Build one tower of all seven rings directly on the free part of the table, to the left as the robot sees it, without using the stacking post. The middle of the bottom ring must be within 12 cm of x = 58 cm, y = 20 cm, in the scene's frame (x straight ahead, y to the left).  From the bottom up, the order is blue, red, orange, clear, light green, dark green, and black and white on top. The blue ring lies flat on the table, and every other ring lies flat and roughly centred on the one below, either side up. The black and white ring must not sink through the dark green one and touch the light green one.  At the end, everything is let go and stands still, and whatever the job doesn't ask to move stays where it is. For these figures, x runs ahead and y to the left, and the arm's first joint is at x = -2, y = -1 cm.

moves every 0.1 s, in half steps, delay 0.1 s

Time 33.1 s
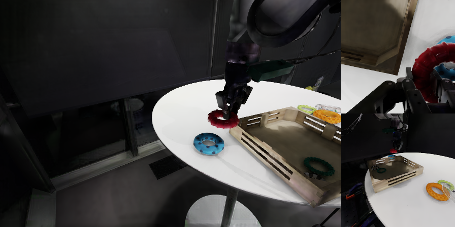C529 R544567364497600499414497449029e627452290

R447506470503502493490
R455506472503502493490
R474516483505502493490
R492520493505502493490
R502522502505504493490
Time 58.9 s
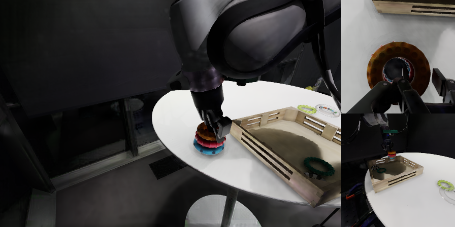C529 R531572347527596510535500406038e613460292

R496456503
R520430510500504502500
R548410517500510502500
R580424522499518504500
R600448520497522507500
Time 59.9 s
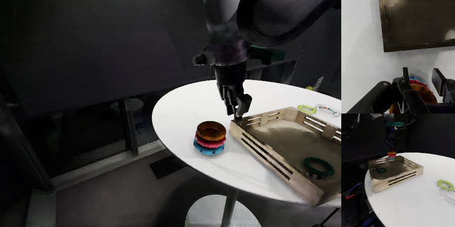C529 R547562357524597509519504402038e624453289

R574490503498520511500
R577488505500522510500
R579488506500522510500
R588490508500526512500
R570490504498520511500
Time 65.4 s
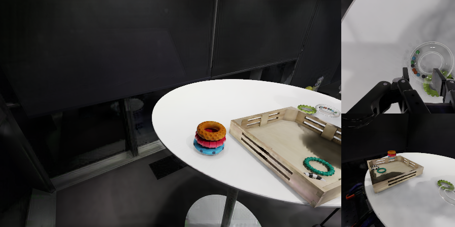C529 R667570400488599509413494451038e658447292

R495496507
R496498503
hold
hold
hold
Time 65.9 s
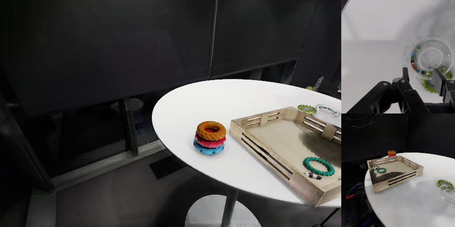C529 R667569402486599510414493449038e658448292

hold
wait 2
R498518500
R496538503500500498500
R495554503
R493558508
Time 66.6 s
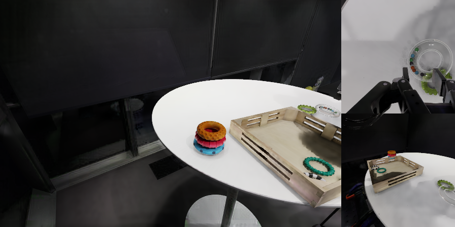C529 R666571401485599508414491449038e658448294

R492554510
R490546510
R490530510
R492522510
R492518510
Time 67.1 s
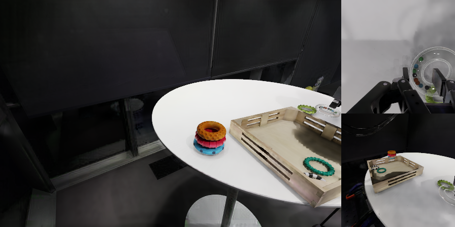C529 R666580401486599507414491449038e657451299

R492518510
R492516510
R492518510
R492520510
R494516509
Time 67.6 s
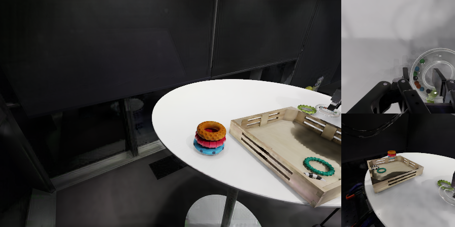C529 R665583402486599507414491449038e656452300

R496512509
R496506509
R496502509
R495502505
R496502503502500498461
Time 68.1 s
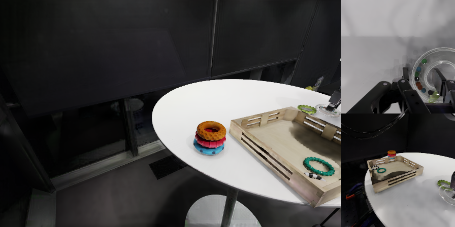C529 R665584403486599508414492449038e656453302

R500502498500502498461
R501502496500502500464
R501500496500502500474
R501500496500502500477
R501500496500502500477
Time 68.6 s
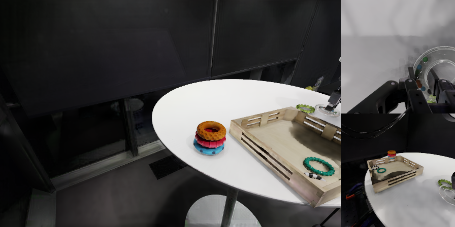C529 R664584403486599509414493449023e656453302

R501500496500502500477
R501500496
R501500496
R501500494
R501500494
R499500494
R499500494
R499500496
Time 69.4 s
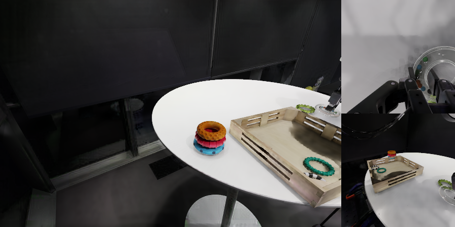C529 R665584403487599510414493450023e656452301

R499500496
R499500496
R499500496
R499500496
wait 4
R498478498
R498458498
R491418498498498498490
R487380497
R465378491
R444392485499500496490
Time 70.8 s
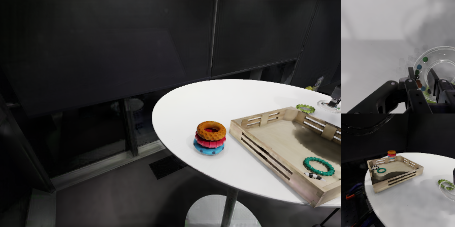C529 R663577402486599508414492449023e656450297

R430416480
R419448472499500494490
R414468469497500495490
R412480467497500495490
R438484478
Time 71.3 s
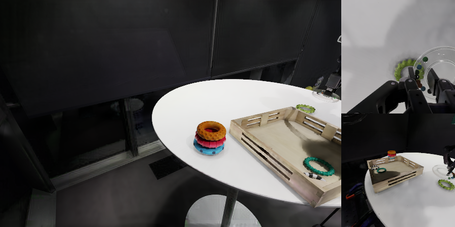C529 R649565398488599507414493449023e655445287

R438482478
R436480479501500494490
R424478477501500494490
R439478484
R435478483
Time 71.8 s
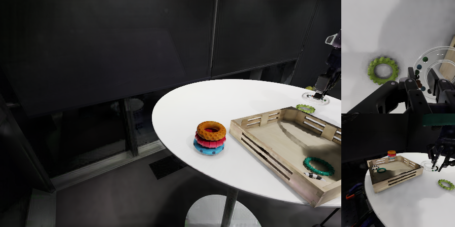C529 R636565392490599505414494449023e653444284

R433478483
R422478479501502496490
R440480486
R436480485
R433480483501500496490
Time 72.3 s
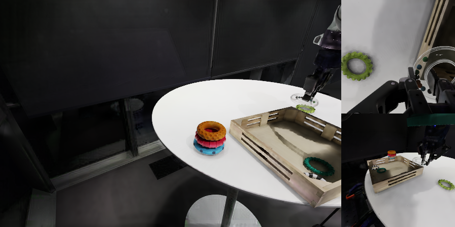C529 R622564388491599504414494450023e651444281

R422478479
R440480486
R437480482501500494490
R435480481501500494490
R422478477501500494490
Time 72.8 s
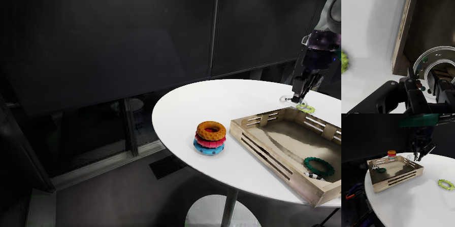C529 R610564383492600504414495449023e649443280

R438478484
R436478485
R432476486499502496490
R421476484
R437476493
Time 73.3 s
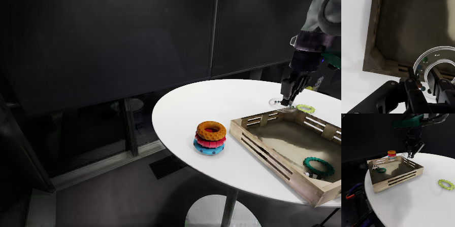C529 R597563378493600504414496449023e647443279

R431478494499500494490
R427480493499500494490
R414482491499500494490
R430486498
R426488499499500494490
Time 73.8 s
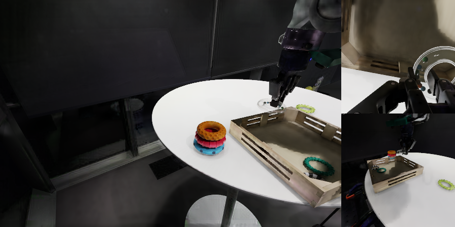C529 R584561372494600503414497449023e644444278

R422490500499502494490
R409488496498502492490
R427490501499500494490
R422490500499500494490
R420490498499500494490
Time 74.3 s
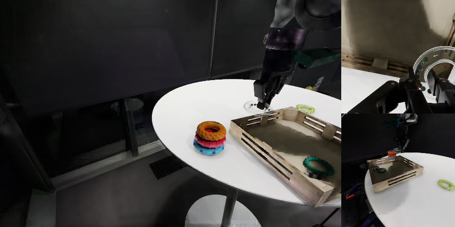C529 R571560368496600502414498449023e641445280

R409490494499502494490
R427490501499502494490
R420492500
R416492499
R405490495
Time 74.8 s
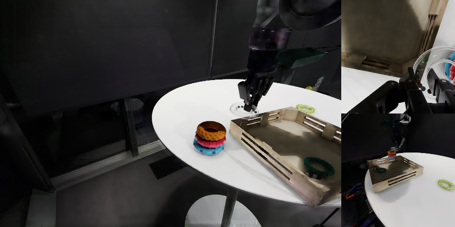C529 R558559363497600501414498450023e636446282

R424492499
R420494498
R422494500
R420494498
R424496499
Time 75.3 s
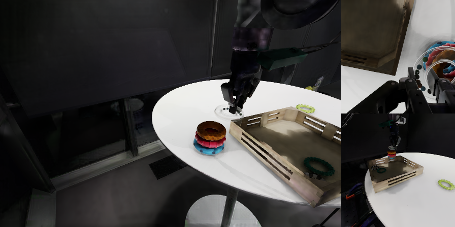C529 R545558359497600501414498450023e631448284

R437506503
R450514506
R461518510
R468518513
R468516513
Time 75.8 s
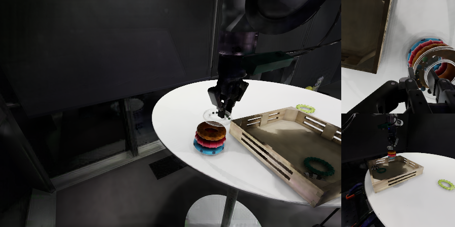C529 R537560357498600500414498450023e627451286

R472510514
R475510515
R479512517
R479514517
R479512519
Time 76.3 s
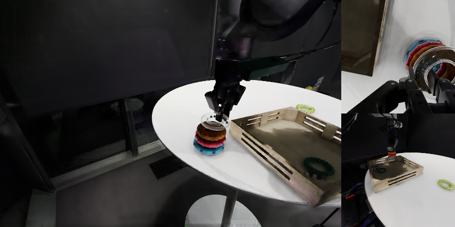C529 R536563356499600499414499450023e625452288

R479508519
R479504519
R479500519
R479498519
R479498519
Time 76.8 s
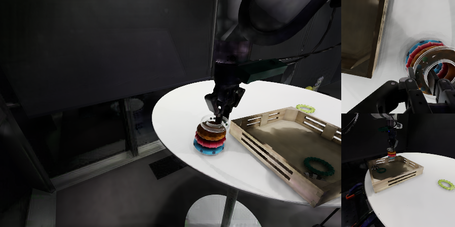C529 R536564356499600499413499450023e624452288

R482500514
R488502511
R495502507
R499502506
R503500504
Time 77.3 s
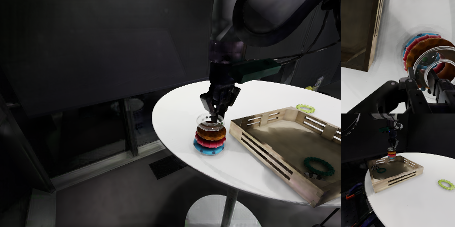C529 R533564358499600501413500450023e623453289

R504498501
R504498497
R504498497
R503498495
R504498497
R504498497
R504498497
R504498497
R504498497
R504498497
R504498497
R504498497
R504498497
R504498497
R504498497
R504500497
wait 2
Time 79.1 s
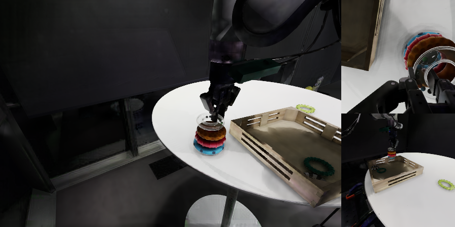C529 R533564358499600501413500450023e623454289

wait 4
R500504500
R500510500
R498512500
R498514500
R495512503
R495510503
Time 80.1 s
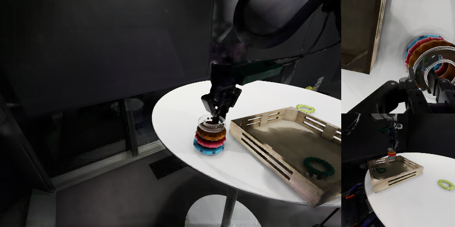C529 R534565358500600501413500450023e623453289

R493508506500500502514
R493506506500500502514
R493506506500500502514
R493506506500498502507
R493506504
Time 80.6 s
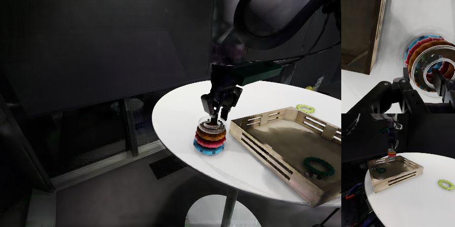C529 R534565358499600501413500450037e623453289

R495506503
R496508503
R496506501
R496504501
hold
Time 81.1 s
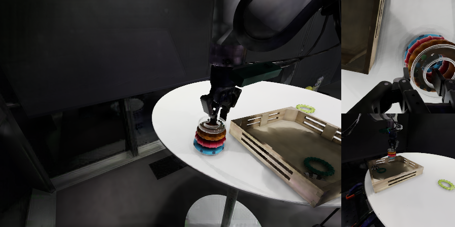C529 R534566358499600501413500450036e623454290

hold
R498476500
R498454500
R523432512
R553416518
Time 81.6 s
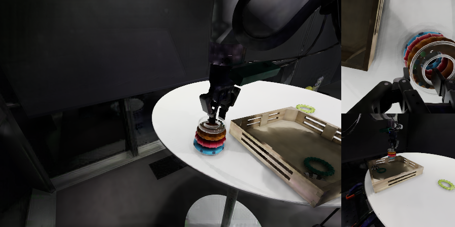C529 R533565359498600502414499449036e623453290

R581432526
R598456531
R606482527
R586496511
R583502507
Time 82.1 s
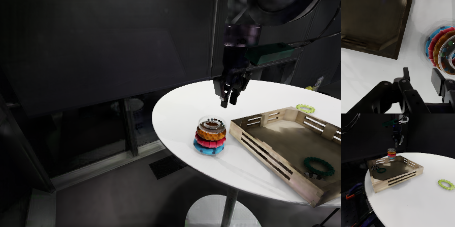C529 R545556367499600503414500449036e629450288

R582500510
R589498516
R574496511
R576496513
R579496514
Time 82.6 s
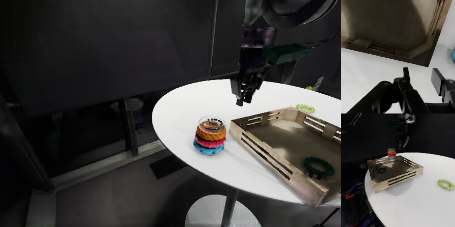C529 R559558373500600501414501449036e633449288

R586498519
R570496512
R572496514
R575496515
R584498519498502502500
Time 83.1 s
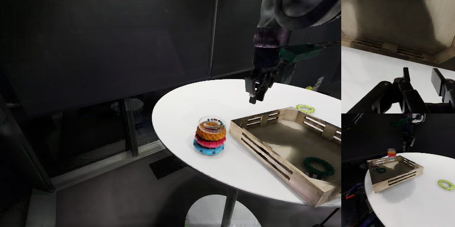C529 R572560379500600501414501449036e637448287

R568496514
R571498516
R571498518
R580498520
R566496513
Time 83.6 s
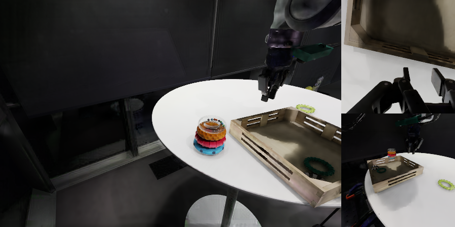C529 R586561385501600501414501449036e640447288

R568496514500500502495
R571496516500500502495
R578498523
R564496515
R567498519
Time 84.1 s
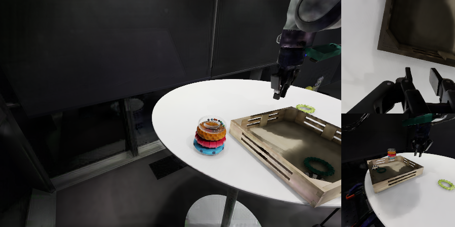C529 R600562391501600500414501449031e643447290

R568500521
R577502525
R561502520
R562506524
R565508527
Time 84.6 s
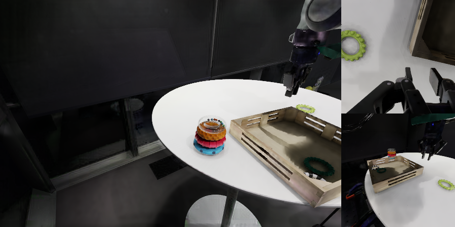C529 R614562396501600501414501449031e645448291

R572510534
R557508529
R560506534
R561506538
R571506545
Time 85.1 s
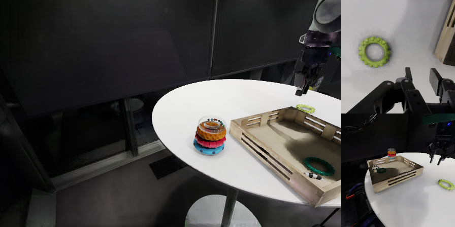C529 R627564401501600501414501449031e648448293

R555506538
R557508539
R553510538
R553510538
R548510535
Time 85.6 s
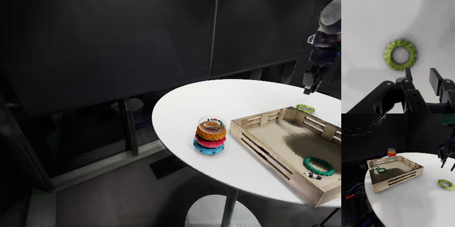C529 R640565407501600501414501449031e649450297

R539508529
R527510523
R516512519
R511514516
R509514514
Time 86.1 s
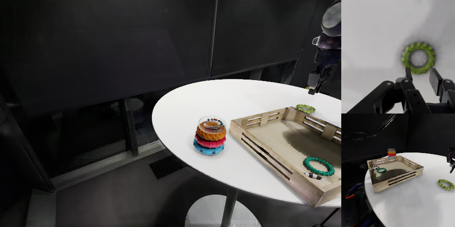C529 R647568410501600501414501449031e651452301

R509514514
R511514514
R511512516
R507508515
R502504512
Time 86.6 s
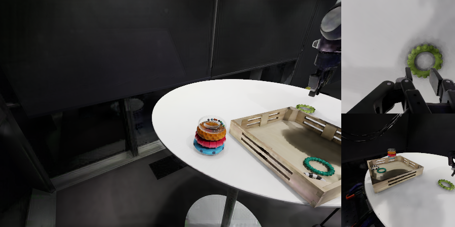C529 R649570412501600500414501449031e651453303

R500502510
R498500509
R497498507
R497498507
R499500506
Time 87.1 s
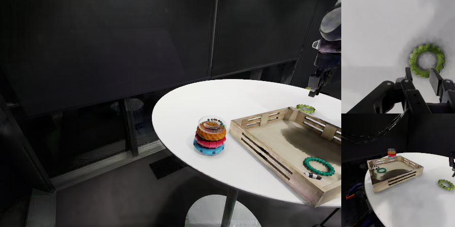C529 R650571412501600501414501449031e651454303

R499500504
hold
hold
hold
hold
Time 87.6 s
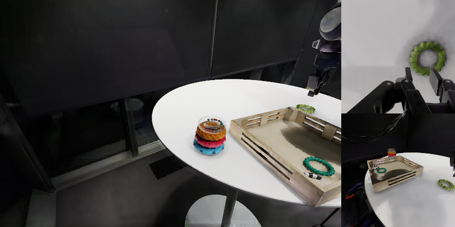C529 R650571413500600501414500450031e651454304

hold
R500518498
R499538496
R500554498
R500560498
R500556498
R499546496
R497528495
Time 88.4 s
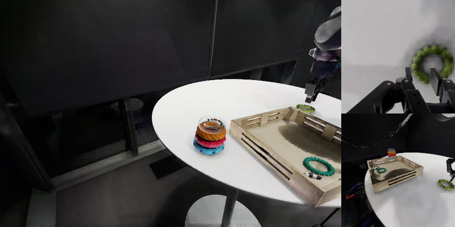C529 R650580413500600500414500450031e650457308

R497520495
R496516493
R496518493
R496518493
R498520492
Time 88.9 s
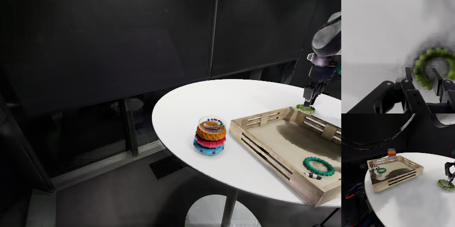C529 R650583414500600500414500450031e650458310

R498520492
R498516492
R496510493
R496506493
R496502493
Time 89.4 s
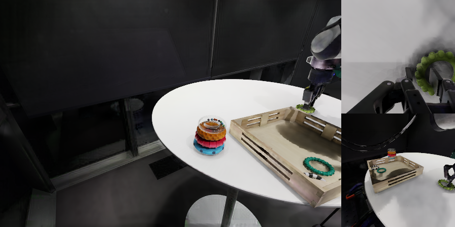C529 R650586413500600500414500450031e649459311

R496502493
R496502493
R496500493
R499498494500500500469
R499498494500500500469
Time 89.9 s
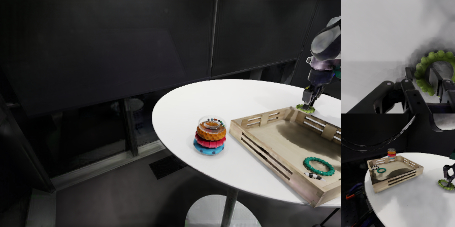C529 R650587414500600500414500450030e650459311

R499498494500500500471
R503500493500500500481
R503500495498500500486
R503500495498500500486
R503500495498500498486
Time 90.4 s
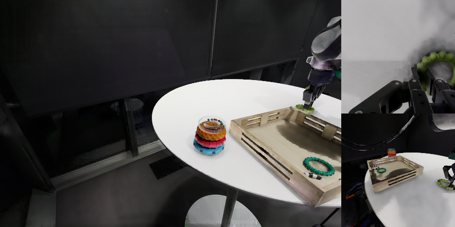C529 R649586413500600501414500450014e650459310

R501500496
hold
hold
hold
hold
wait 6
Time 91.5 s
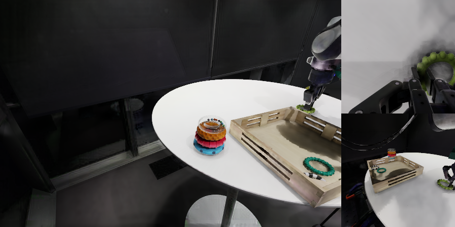C529 R649586412500600500414500449014e650459310

hold
R500478502
R500458502
R496416503
R493378506
R462366494
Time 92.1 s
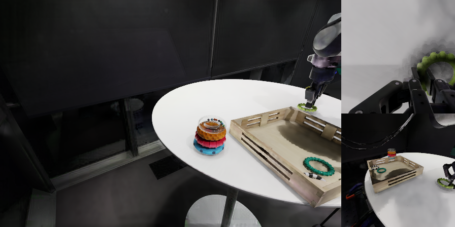C529 R649582411501600498414500448014e650457308

R430372478504504501490
R411410465504504501490
R404446459
R407474456
R434488467
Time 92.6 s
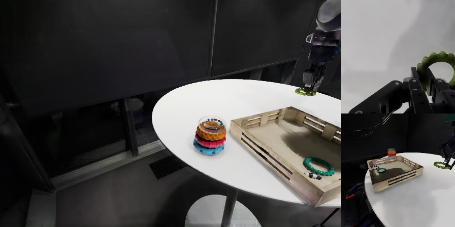C529 R636564407500600499414500448014e649451298

R437488470
R435484471504504501490
R422480467504504501490
R435480475506504501490
R431480473507504503490
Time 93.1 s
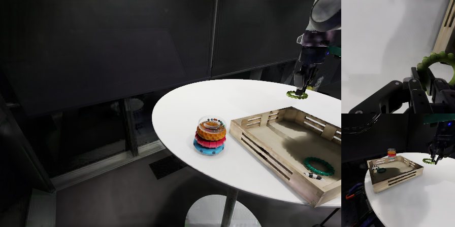C529 R623564400501600497414499448014e646449294

R429480472507504503490
R420480468507504503490
R436482477507504503490
R432480475507504503490
R430480476507504503490
